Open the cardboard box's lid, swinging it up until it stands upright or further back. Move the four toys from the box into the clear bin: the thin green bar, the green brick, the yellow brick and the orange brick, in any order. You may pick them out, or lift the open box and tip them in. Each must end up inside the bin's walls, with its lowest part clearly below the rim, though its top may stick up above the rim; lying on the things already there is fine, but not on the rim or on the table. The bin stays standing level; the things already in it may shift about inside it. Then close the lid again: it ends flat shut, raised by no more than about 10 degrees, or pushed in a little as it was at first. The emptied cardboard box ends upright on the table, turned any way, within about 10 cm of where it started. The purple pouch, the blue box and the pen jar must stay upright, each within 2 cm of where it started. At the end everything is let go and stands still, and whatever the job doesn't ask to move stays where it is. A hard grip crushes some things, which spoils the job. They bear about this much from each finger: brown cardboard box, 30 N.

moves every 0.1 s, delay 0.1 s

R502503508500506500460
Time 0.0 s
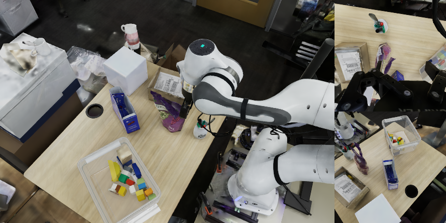C557 R520715390498600505461504408089e622645318

R504505515501512500460
R506509528501522500460
R508512539502529499460
R511517551503537499464
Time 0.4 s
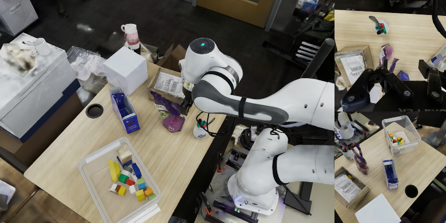C557 R521716392498600505453503412067e620644318

R512519559503543498473
R513519564503547497483
R512519566503549497493
R511518568503549497500
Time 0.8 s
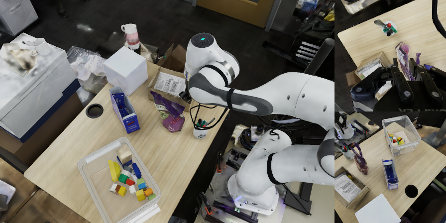C557 R526723409501600507418504442030e609639319

R510518568503549496500
R510518569503549496500
R510519569503549496500
R510521569503545496500
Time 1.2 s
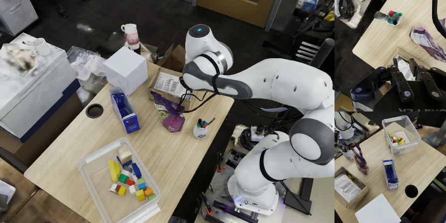C557 R530729427506600507401506489031e595635327

R511523570503540497500
R511526570502532497500
R511529569502526497500
R511529564501517497500
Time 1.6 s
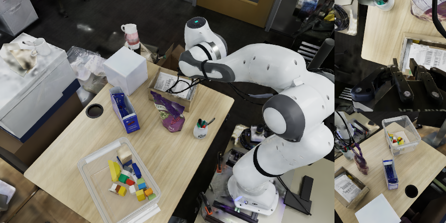C557 R533735443509599506403507525031e584633339

R510529559501511498500
R507524550501506498500
R506520542501504499500
R502511528
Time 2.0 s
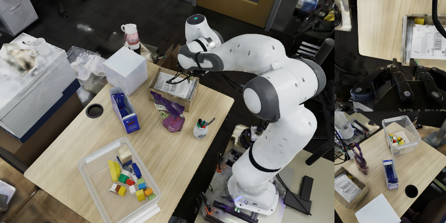C557 R537745460512599505408509538031e575636354

R500504518
R499499510
R499496507
R500496505
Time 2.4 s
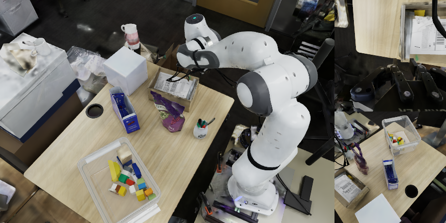C557 R537748464513599505408510539031e573637359

R500497504
R501498503
R501499502
hold
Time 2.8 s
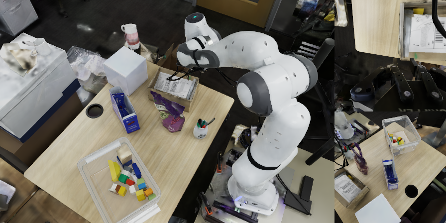C557 R537747466512599506409509539031e573637359

hold
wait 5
R501504499
R501509499499500499500
R501517500498500498500
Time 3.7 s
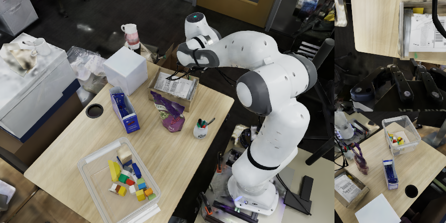C557 R537747466512599505409509540031e572637360

R501524501498501497500
R501528502498501496500
R500528504499501496500
R499522505501501497500
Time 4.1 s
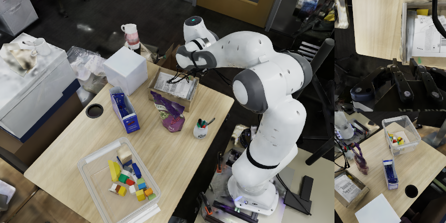C557 R538754465515599502409513540031e570639363

R498518505502502497500
R498515505502502497500
R498512505502502497500
R498511505503502497500
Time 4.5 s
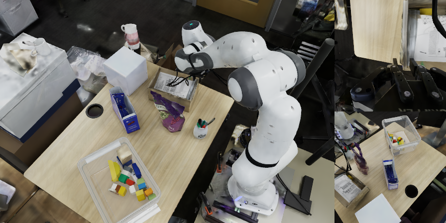C557 R538760465516599499409515540031e568640367

R498509505503502498500
R499509504503501498500
R499509504503501497500
R499509504503501497500
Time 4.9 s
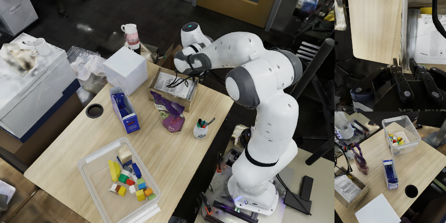C557 R538763465517599499410516540031e567641368

R499507504503501497472
R499504504503501498472
R499502504504501498474
R499500504504501498484
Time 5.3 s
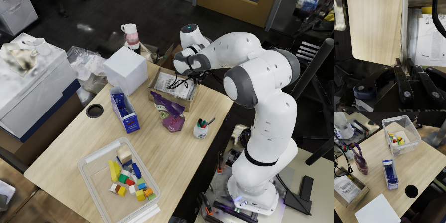C557 R538764465518598498410517540014e566642370

R499500504504501498494
R500500504503501498500
R500500503503501498500
R500501502
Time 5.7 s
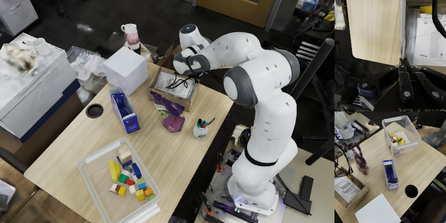C557 R538764466519598499410517540004e566642370

hold
hold
hold
hold
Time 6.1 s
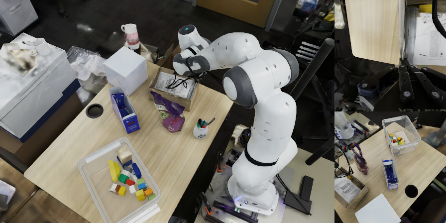C557 R538765467520598501411518541004e566642370

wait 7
R500499498
R500499498
R500499498
R500499498
hold
hold
hold
hold
hold
R498496499
R496494499
R493490498
R491487498
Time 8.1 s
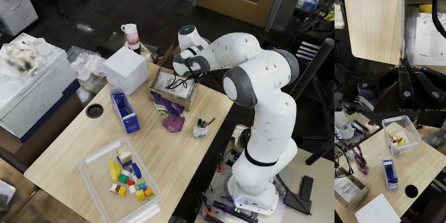C557 R538764467520598501411517541004e566642369

R491486498
R491486499
R494489501
R496492502
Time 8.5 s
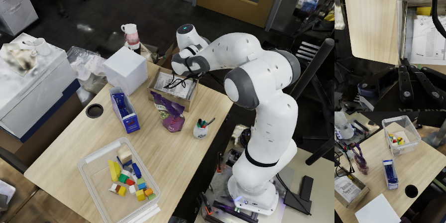C557 R535762465520598502410517541004e566641368

R498494503
R498495503
R498495503
R498496504
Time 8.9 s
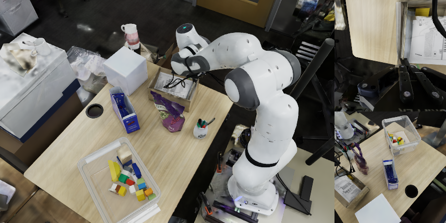C557 R535761465520598502410517541004e566641367

R498498503
R498500503
R499502502
R499503502
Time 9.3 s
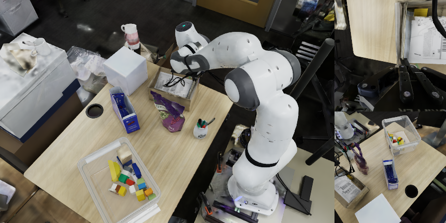C557 R535759466520598501411518541004e566641367

R500503501
R500503501
R500502501
hold
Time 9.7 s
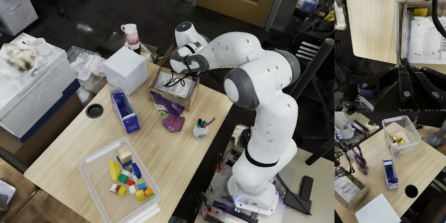C557 R535760466520598501411518541004e566641368

hold
hold
hold
hold
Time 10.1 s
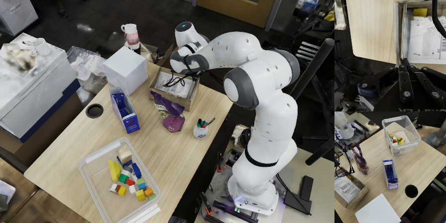C557 R535760466520598501411518542004e566642368

hold
hold
hold
R499500499500500501514
R499500498500500501511
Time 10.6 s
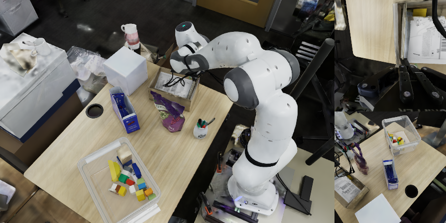C557 R535760466520598501411518542004e566642368

R497503493500500498509
R495507488500501495500
R491512480500502491500
R491517475500502488500
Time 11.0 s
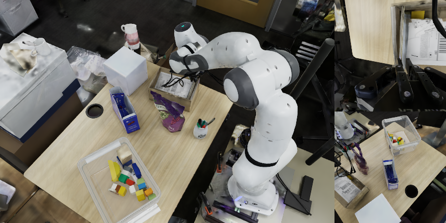C557 R533761465521598500411518542014e565642368

R493515479500502489500
R496514481501501489500
R499512484501501489500
R501510485501502490500
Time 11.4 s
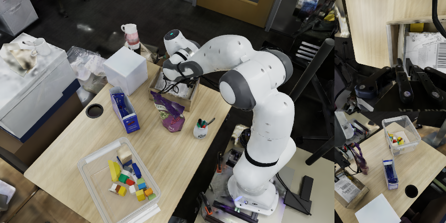C557 R529765459529596499414526544014e562643369

R500509487501502491500
R502506491501501492500
R502505493501500493500
R502505494501500493500
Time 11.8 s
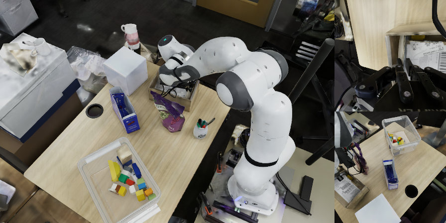C557 R528768455534594498416531545014e560644369

R501505493501501493500
R500505493502501493500
R500504495502500493500
R501502497502500494493
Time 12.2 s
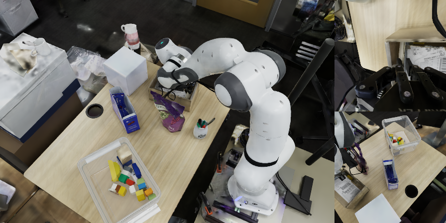C557 R527769452537593498418534546014e558644369

R503501499501500495493
R504500501501500496494
R504499502501499496500
R503499502501499496500
